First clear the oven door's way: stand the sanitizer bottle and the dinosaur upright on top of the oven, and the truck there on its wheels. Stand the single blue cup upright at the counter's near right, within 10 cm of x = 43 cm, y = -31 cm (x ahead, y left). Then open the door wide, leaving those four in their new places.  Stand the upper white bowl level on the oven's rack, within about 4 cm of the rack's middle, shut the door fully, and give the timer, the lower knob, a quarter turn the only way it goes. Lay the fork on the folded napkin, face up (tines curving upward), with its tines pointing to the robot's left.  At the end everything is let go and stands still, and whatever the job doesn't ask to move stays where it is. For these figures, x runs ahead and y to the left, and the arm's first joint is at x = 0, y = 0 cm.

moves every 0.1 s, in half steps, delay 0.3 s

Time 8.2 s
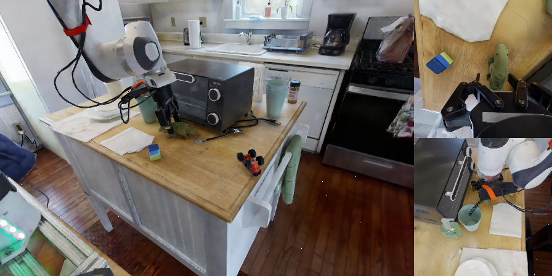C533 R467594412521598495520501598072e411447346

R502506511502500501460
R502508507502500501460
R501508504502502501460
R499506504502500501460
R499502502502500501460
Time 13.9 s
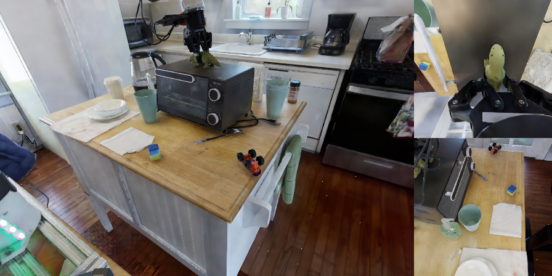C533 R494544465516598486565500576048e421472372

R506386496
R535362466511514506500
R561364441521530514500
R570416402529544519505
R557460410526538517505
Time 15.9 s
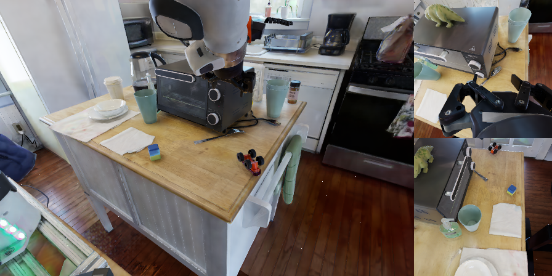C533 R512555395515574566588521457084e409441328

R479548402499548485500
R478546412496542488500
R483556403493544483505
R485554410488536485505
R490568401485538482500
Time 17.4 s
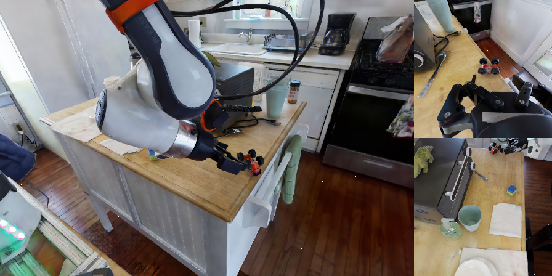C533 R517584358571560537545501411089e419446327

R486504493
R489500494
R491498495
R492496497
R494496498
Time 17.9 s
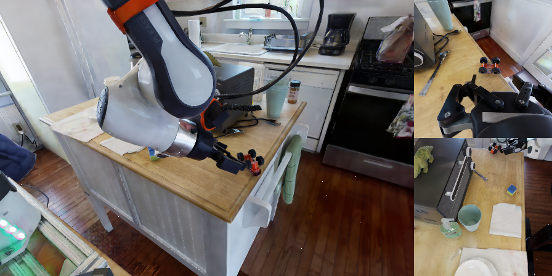C533 R516584358570562536545500411089e419446327

R496496501
R496496501
R497496501
hold
hold
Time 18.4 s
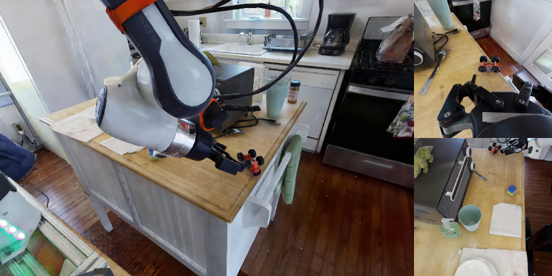C533 R515584357570562535545500411089e419446327

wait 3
R529522514501498498500
R558542529501496498500
R579560540
R590580544
R585586541
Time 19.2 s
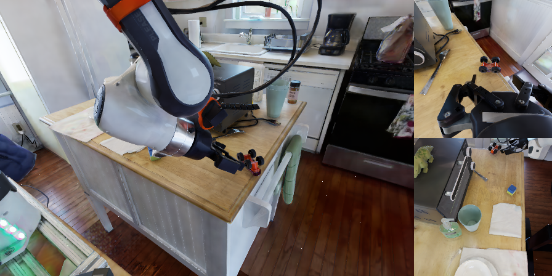C533 R516584358570561536546500411089e421447328

R575582535
R556564522e560558534
R540544512e539542527
R527528507499500502460
R519518507501500503460
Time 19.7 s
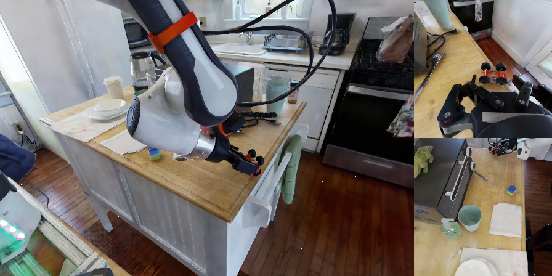C533 R527593365570561537547500412089e430454332

R517516506503500503460
R513518505503502503460
R511520504503500503460e512516515
R505518504501500503460e509514516
R501518504501498503460
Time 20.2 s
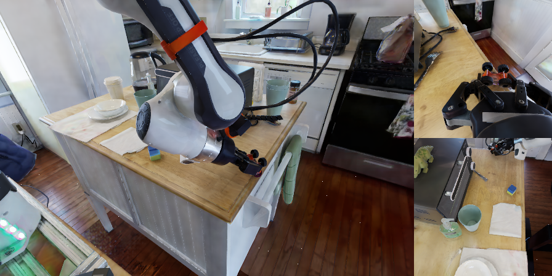C533 R530594365570561537547499412067e432456334

R496518505
R494518504
R492518504
R492518504
R492518504
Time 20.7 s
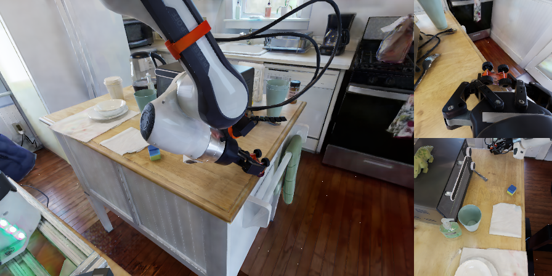C533 R532594365570561537546500411067e433457335

R492518504
R492518504
R492518504
R492518504
R492518504
R487490506
R481462510
R475418534497490497490
R469376557493482491490
R469352572477450469490
R467346577464422447490
R462360565454402431490e411438475
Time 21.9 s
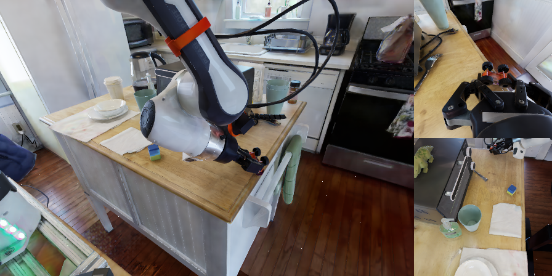C533 R531591369569561538549499413067e430455336

R461378552451394423490
R457392544451392415490
R457398544455392412490
R458402542464396403490
R459402543471398396490
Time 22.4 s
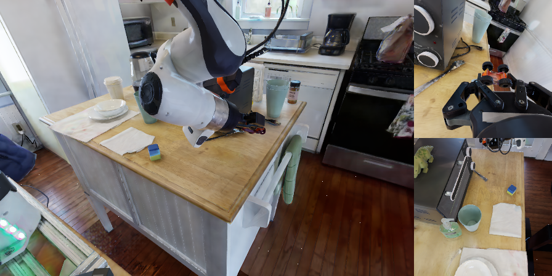C533 R529570383560550562579455459067e421448335

R461406539479400391490
R466408537481400390490
R474408538486410383490
R484412539492418377490
R486418546501426369490
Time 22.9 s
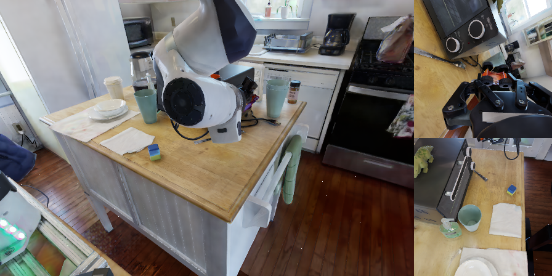C533 R524557392538536585550415514067e420447332

R487424550510432364490
R485428554515442361490
R486432557518448358490
R483432566522466353490
R482430576525478350490
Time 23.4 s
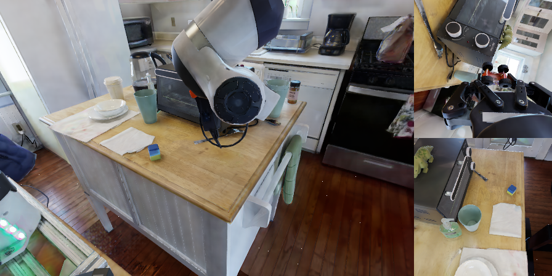C533 R519542403509518598459411520067e424449331

R476434598531490356490
R475436614533496363490
R469452636527500404490
R469464648519502441490
R481478633511504468490
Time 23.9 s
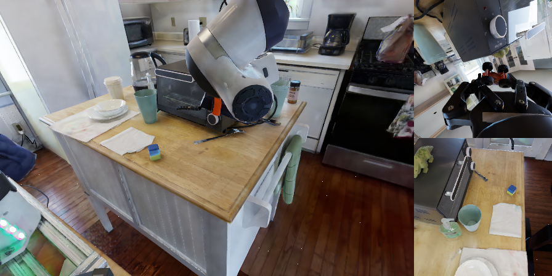C533 R514535418499501600403474500067e428453335

R494490613507504479490
R508496567506506483490
R518500527507508486490
R525496502507508487490
R524492493507508487490
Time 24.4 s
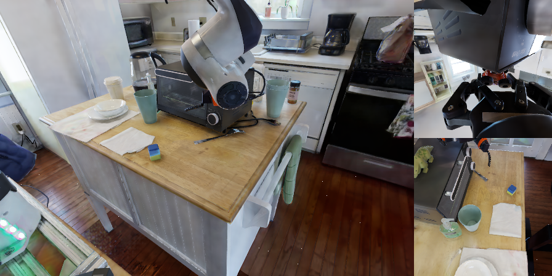C533 R507535443496496600400494496067e428456342

R521480495507508487490
R518474496508506488490
R516470497508506490490
R516470497508506490490
R514470496508506490490
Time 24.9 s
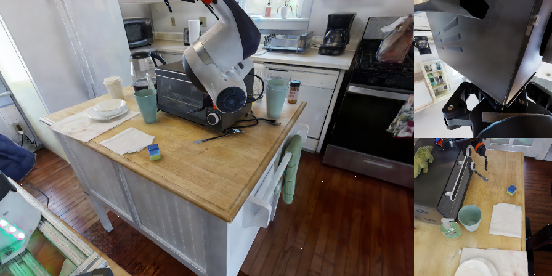C533 R508539444497496600400495497067e430458344

R514470496508506490490
R510474495507504492490
R506478496505504493490
R499484497
R496488499
R492492499
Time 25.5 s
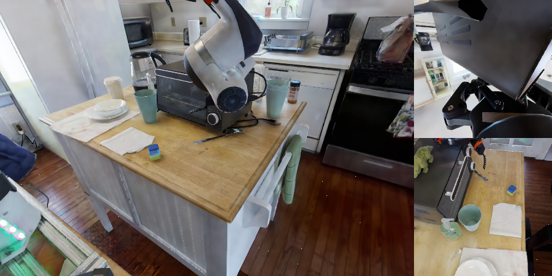C533 R511537444499494600400499499067e430458344

R492494497
R493498495
R493502495
R495504496
R495504496
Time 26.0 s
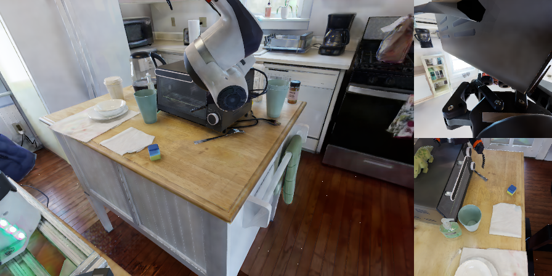C533 R511535444499493600400500500067e430458344

hold
hold
hold
hold
hold
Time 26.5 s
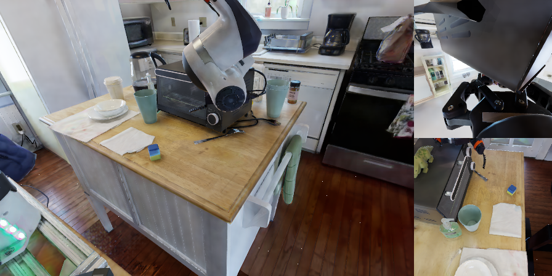C533 R510535444500493600400499500067e429457343

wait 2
R501510490
R504518478
R503516480
R501510485
R498504493502496501522
R496502499502496501522
R496502501500496500522
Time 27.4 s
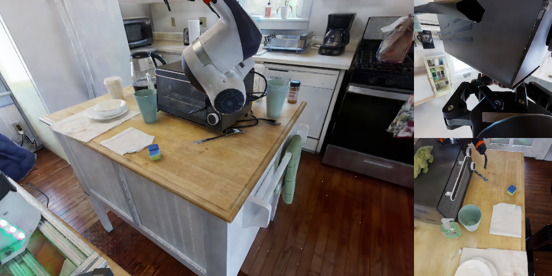C533 R510537441501494600400499501067e430457343

R498506499500496500515
R498504476500496500506
R498504453
R493502404496496501500
R488498366494496500500
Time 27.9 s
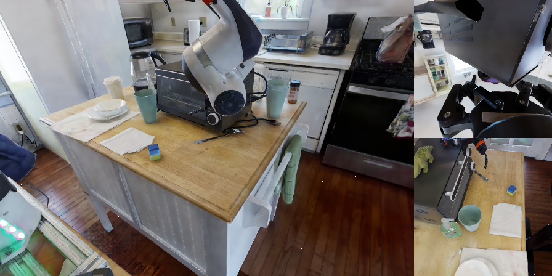C533 R510536441501493600400499501089e430457341

R443492368475498498492
R400488386458502498492
R348492443442502497486
R313498490429504496493
R293508521418504497487
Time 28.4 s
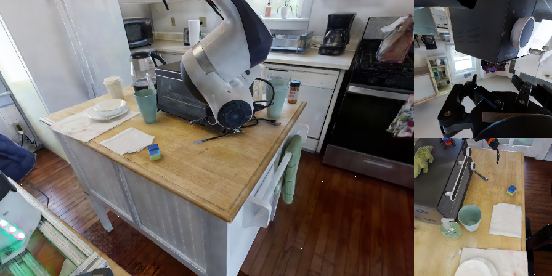C533 R509538420501500600400500501080e423451335

R289514534411506499493
R299518535408506495485
R314520534409508494490
R347522531417510494485
R394514524439510491493
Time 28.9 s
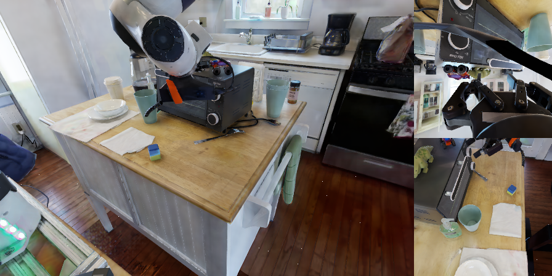C533 R474542424503548588400503502066e394437327

R422516523450510493494
R442516520458510494500
R441518530457512496493
R444514533464512494493
R432516544460512492494
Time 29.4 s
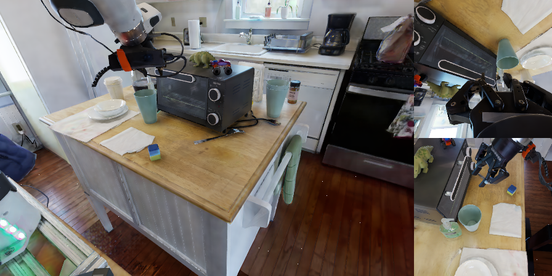C533 R448546430506581559400506501051e377435323

R441514541467510493500
R422526553461510495500
R408534569459510496500
R425540575469510498500
R445544578483508500500
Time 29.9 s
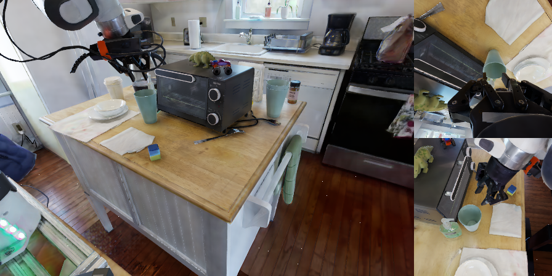C533 R435551434510592537401510501044e374435326

R477530564494506504500
R499516551500506506500
R508500543504504506500
R508490539505504504500
R502486537
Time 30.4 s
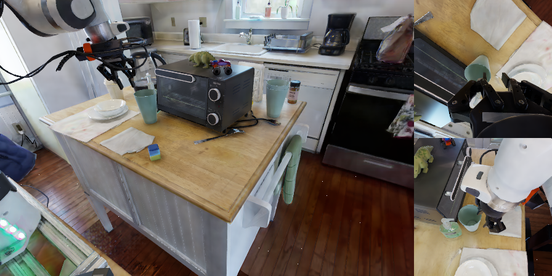C533 R422560440513597518401513502044e378436334

R500486536
R498488529
R500494519
R501500509
hold
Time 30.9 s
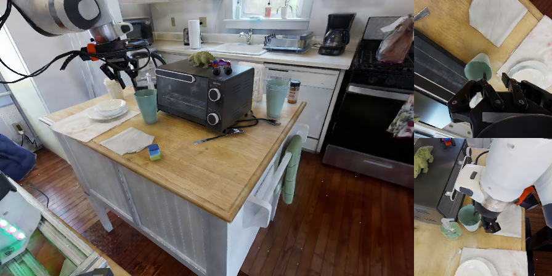C533 R422559444513597520401512503044e382437335

hold
hold
hold
hold
hold
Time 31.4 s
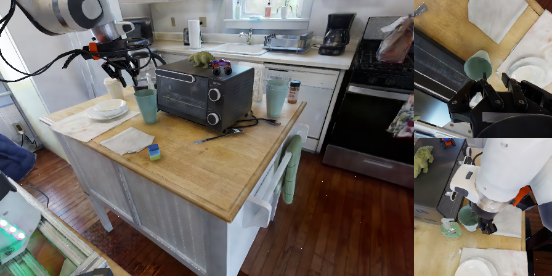C533 R423560445512597520401511504044e385437337

hold
R501498496
R501498496
R501498496
R505534504
R511572512
R510592519
R506600525504500506500
R501574526506500508460
R498544525506500508460
R494520523504498506460
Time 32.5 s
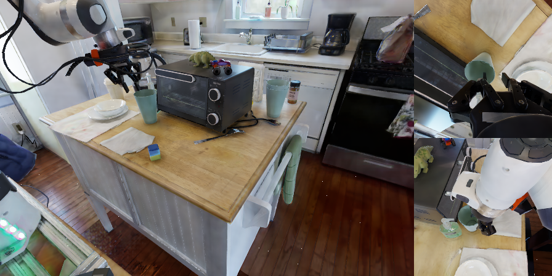C533 R425566445516597518401516504044e389438339

R495506521503498503469
R494504517504498501479
R495504513504500501488
R497506509
R497506508
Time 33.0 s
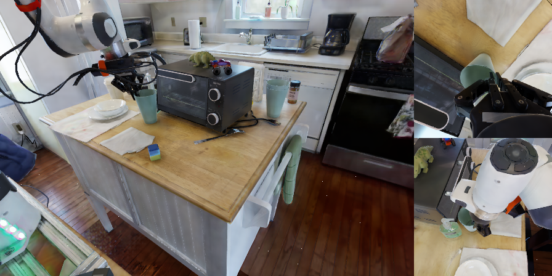C533 R425573446513597519401513504003e398441343

R496506505
R497506503
R497506501
R497506501
R496506501
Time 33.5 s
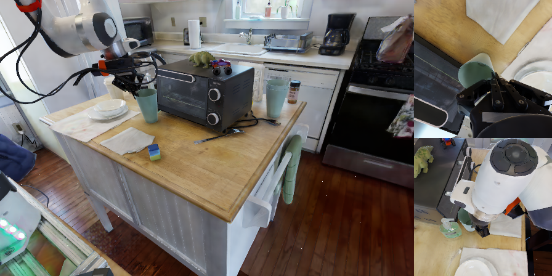C533 R425573448513597520401513504003e398441343

R496506501
R496506501
R496506501
R498506499
R498506499
R498506499
R511480487
R524454474
R560446436499518502498
R593440399499532497498
R618450363496550494498
R624462340492560493498
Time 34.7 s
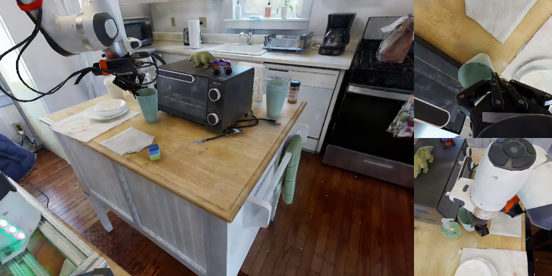C533 R426572448511597521401510506003e398441343

R625470332492570493498
R620474332493578495498
R617476335493584495498
R614476339494590498498
R615476341494592498498
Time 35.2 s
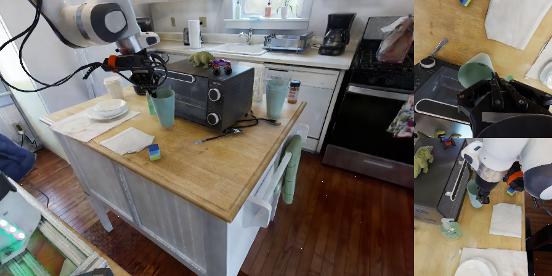C533 R449567428517597517408509539003e392438336

R616476344493592495498
R616478346492590497498
R616476350492588497498
R619474355494584498498
R620476362494580500498
